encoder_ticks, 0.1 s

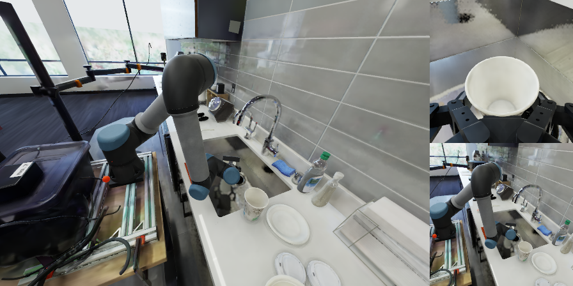R joints -219 -43 121 -150 -37 -113, 547 -13 -75, 35 74 -57, 90 -43 0, 77. Camera 201 -607 565, 31 77 -56, 94 -34 5
-439,1562,3430,340,1627,767,77

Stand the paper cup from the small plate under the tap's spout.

-440,1572,3426,334,1627,766,77
